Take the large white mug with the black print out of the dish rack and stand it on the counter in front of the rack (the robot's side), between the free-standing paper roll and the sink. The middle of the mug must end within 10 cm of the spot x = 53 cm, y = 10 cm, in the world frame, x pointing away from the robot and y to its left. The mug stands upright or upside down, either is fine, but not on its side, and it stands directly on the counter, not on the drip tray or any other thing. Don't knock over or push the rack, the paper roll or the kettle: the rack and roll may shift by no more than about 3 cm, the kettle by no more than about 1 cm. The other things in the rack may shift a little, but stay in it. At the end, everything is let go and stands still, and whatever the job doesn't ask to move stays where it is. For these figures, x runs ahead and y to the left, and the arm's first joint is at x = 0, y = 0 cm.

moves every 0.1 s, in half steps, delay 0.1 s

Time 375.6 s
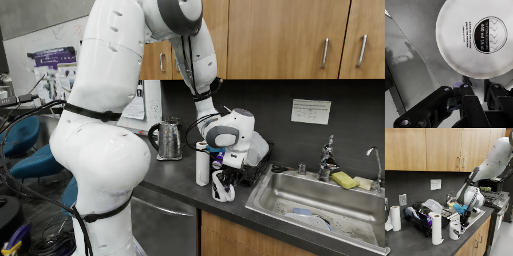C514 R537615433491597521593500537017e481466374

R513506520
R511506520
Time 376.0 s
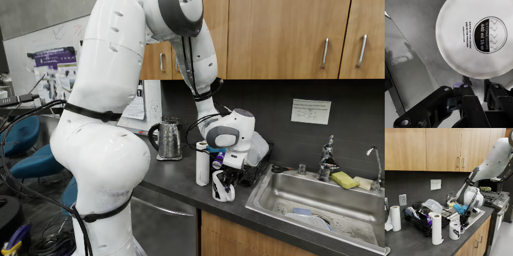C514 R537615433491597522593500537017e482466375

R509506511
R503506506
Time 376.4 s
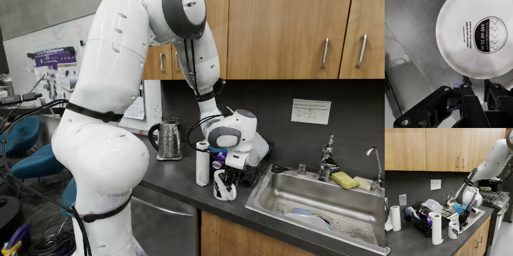C514 R539616435491597523593499538017e483467375

R494504497
R494504497
R494504497
R494504497
R494504497
R494504497
R494504497
R494504497
R494504497
R494504497498500502532
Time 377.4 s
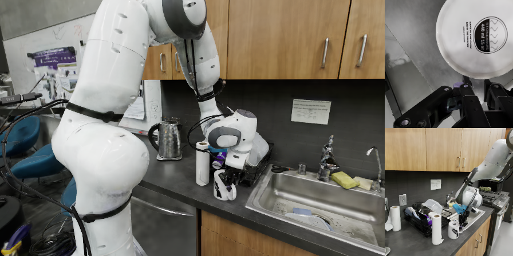C514 R539616435491597524593499538017e483467375

R494504497498500502532
R494504497498500502532
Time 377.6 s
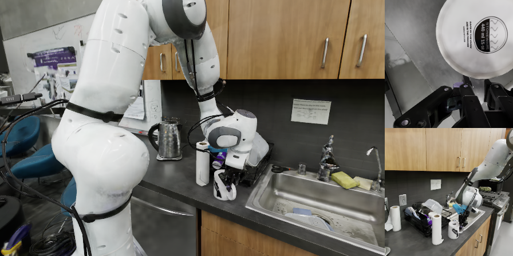C514 R538617435490597523593500538026e484468376

R502498500500500498523
R504492503500500498514
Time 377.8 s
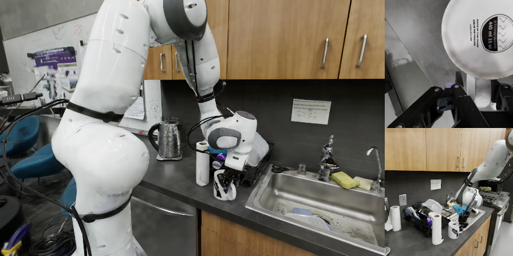C514 R537617435489597523592501538039e484468376

R506490503500500498505
R506490503
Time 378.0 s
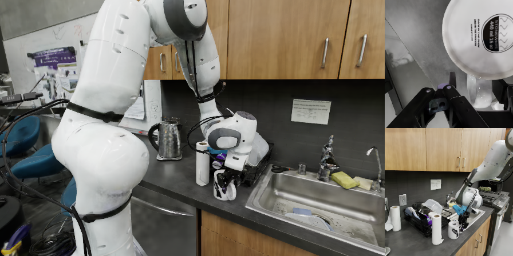C514 R537618435489597523592501538049e484468376

R506492501
R504492499
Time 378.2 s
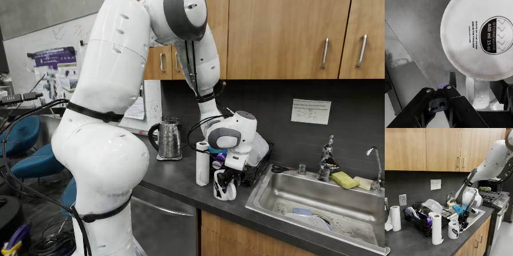C514 R538617435490597523592501538049e484468376

R503494496
R501494496
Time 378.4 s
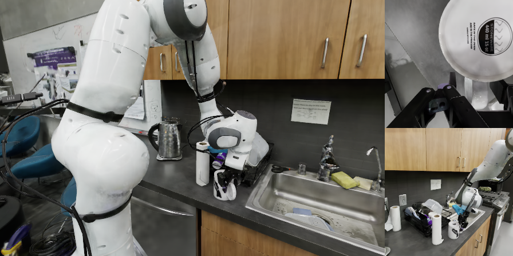C514 R538617436490597523592501538049e484468376

R501496494
R499498496
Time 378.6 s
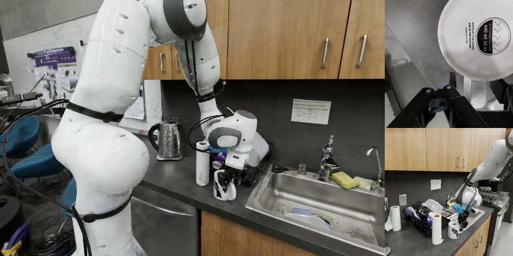C514 R538617436490597523592500538049e484468376

R503454480
R509410465
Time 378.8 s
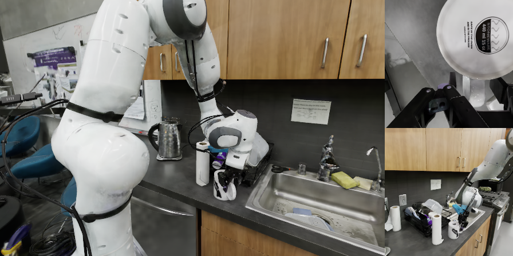C514 R539616436491597523592500538049e483467375

R510370453
R509344445
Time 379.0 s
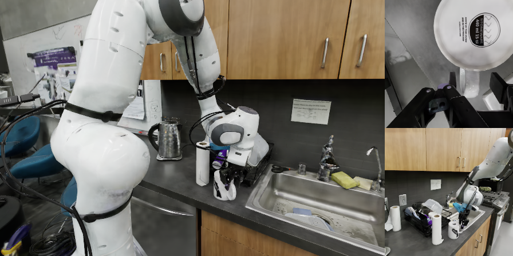C514 R541611434491597522592500539049e481465373

R498382457
R486428470
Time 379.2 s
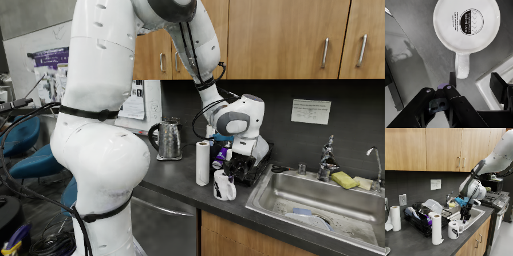C514 R543600430491597522592500538049e477461366

R480476483
R483504492
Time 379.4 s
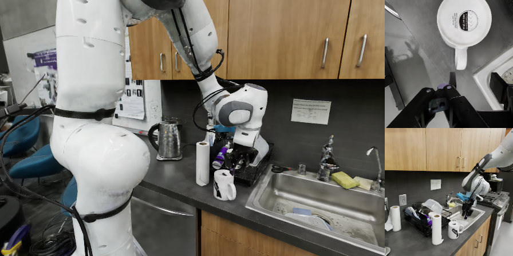C514 R543593428491597523593499538049e473458361

R491512495
R494510499
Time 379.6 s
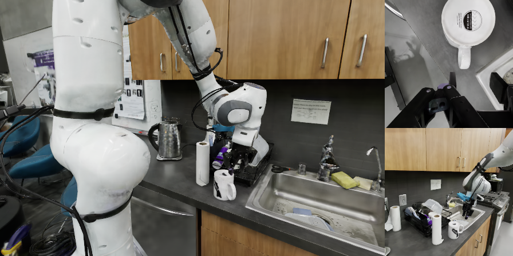C514 R542593428491597523593500538049e472458360

R500506502
R502504502
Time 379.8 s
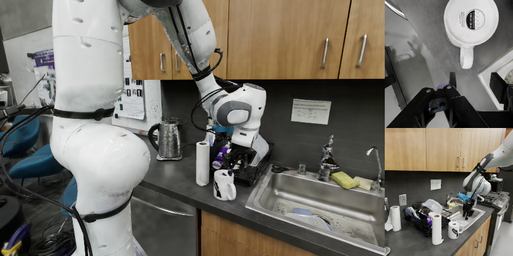C514 R541594427490597523592501538049e472458360

R501504504
R501504504
R503502505
R503502505
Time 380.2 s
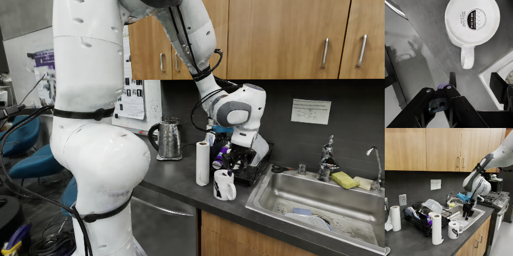C514 R541594427490597523592501538049e472458360

R506500503
R506498503
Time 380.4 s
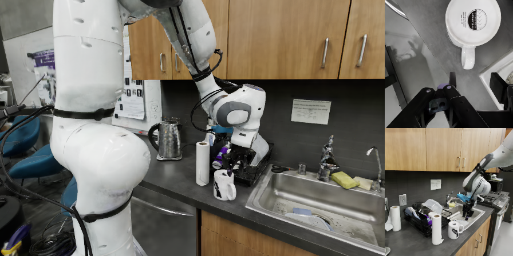C514 R541594427490597522592501538049e472458360

R506498503
R506498503
R506500501
R504500501
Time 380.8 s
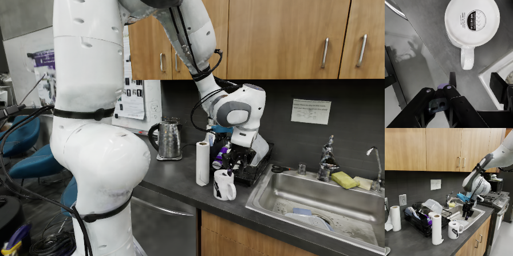C514 R541594428490597523592501538049e472458360

hold
hold
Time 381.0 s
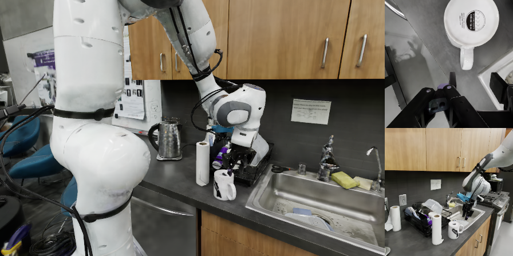C514 R541594428490597523592501538049e472458360

hold
hold
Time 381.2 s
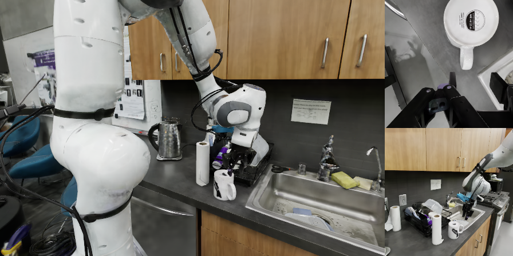C514 R541594428490597523592501538049e473458360

hold
hold
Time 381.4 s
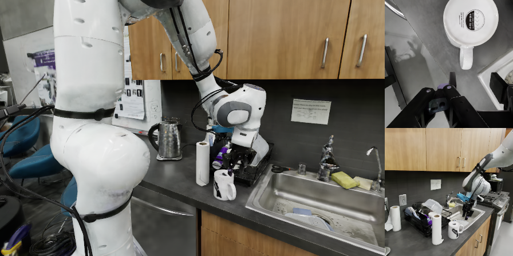C514 R541594428490597523592501538049e473458360

hold
hold
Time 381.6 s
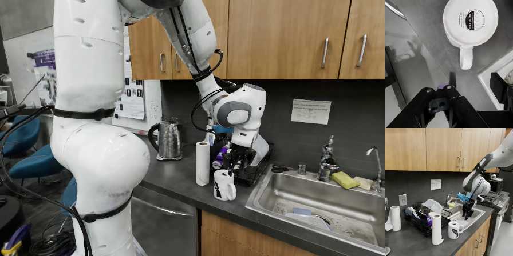C514 R541594428490597523592500538049e473458360

hold
hold
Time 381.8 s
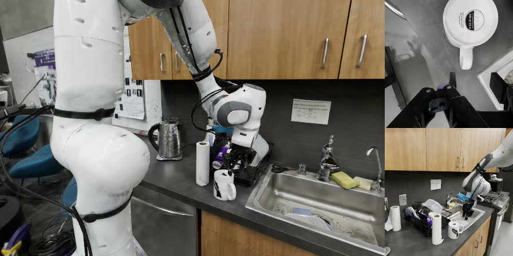C514 R541594428490597523592500538049e473458360

hold
hold
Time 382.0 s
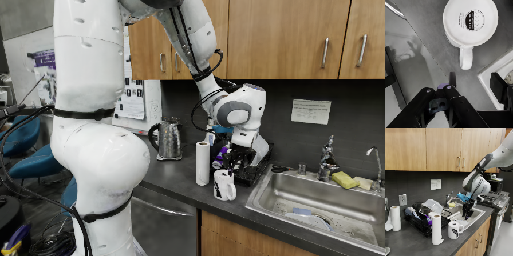C514 R541594428490597523592500538049e473458360

done
